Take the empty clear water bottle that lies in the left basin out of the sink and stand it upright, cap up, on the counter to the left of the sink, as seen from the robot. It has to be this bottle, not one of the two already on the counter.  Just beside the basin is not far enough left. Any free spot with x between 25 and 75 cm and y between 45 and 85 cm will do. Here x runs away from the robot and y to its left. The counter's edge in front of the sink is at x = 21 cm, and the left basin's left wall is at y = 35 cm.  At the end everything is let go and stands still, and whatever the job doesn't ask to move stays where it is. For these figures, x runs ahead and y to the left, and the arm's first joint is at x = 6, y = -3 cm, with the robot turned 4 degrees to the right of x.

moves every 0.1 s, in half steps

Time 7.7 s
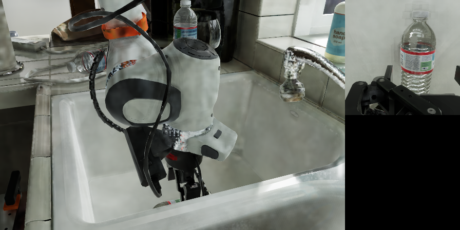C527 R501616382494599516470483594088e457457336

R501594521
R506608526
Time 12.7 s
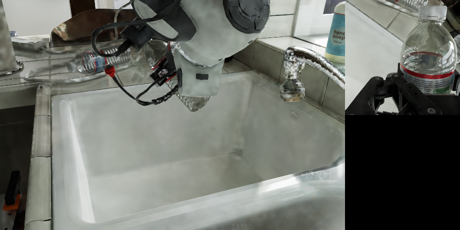C527 R495554420471551581567450556060e433445322

R437396582533550564490
R433402586533548564490
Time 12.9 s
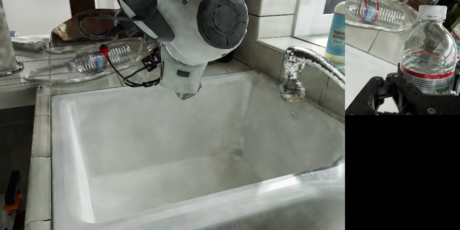C527 R494547427477538589580456540060e431444322

R430410590533548564490
R432418594533548564490
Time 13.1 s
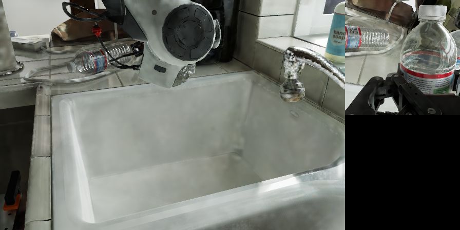C527 R490539438487523597592467520060e428444322

R431432608530546563490
R431444622529544562490
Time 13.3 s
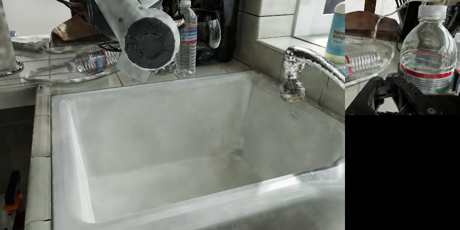C527 R488536444495514599597476509060e427444323

R432472633522532550490
R437498642517520536490
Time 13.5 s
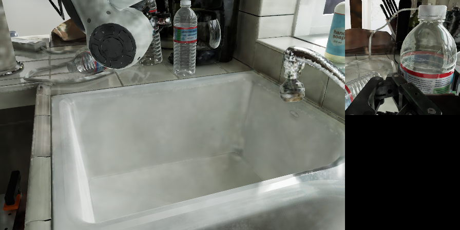C527 R481532456506506600600492495060e426444326

R459524627509508523490
R478546613505504513490
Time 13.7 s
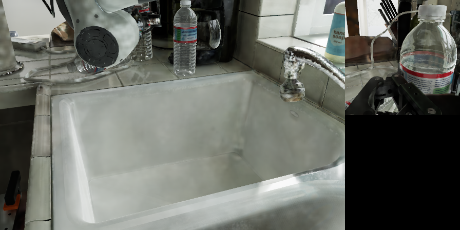C527 R477534465508504600600497492060e430446330

R495548582502500508490
R501540560
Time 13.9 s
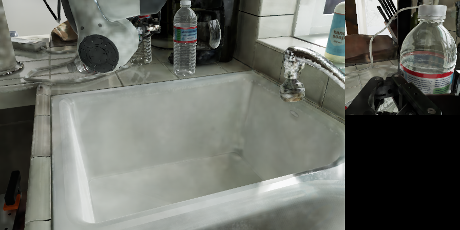C527 R477539470509504600600498491060e435448335

R497520539
R494498525
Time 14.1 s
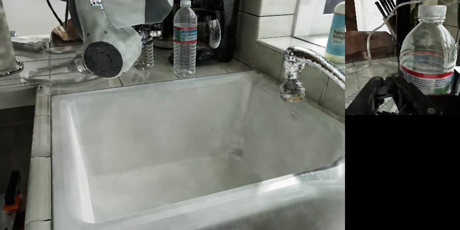C527 R478542473509504599600499491060e439450338

R488486514
R485478509
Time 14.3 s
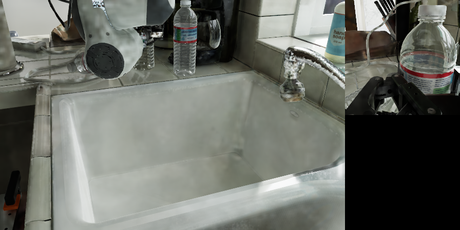C527 R479542473509504599600499491060e440450339

R483478507
R484480505
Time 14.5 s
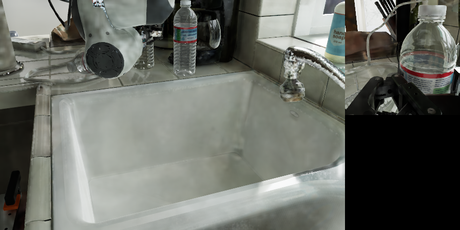C527 R478542474509504600600499491060e440450339

R486482504
R490486499
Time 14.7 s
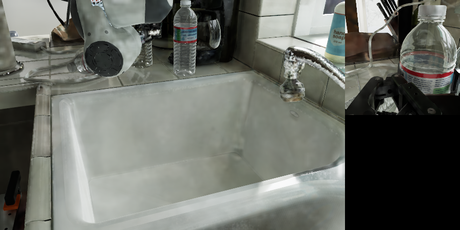C527 R477541475508503600600499492060e439450339

R495488496
R500492493
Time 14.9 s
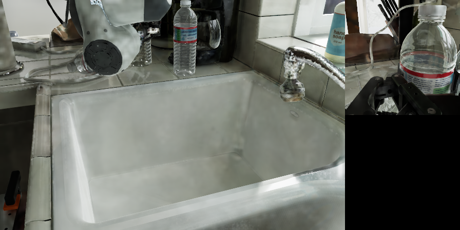C527 R476540475508503600600498492060e439450339

R502496492
R502500492
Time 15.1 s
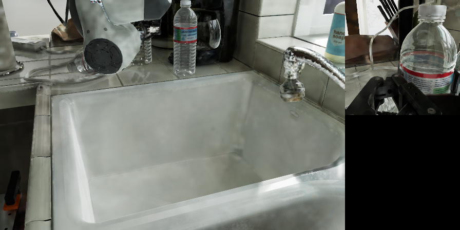C527 R477539475508503600600499492060e438450338

R500504493
R499504494
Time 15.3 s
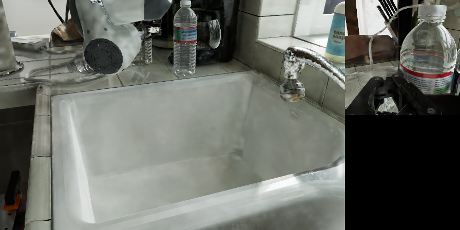C527 R477540474508503600600499492060e438450338

R495502496
R496500498
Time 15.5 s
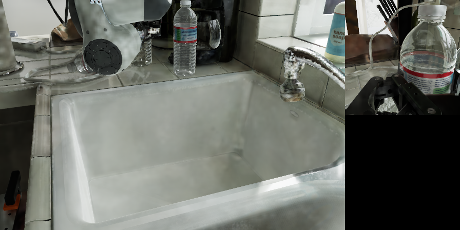C527 R477540474508503600600500492060e438450338

hold
hold
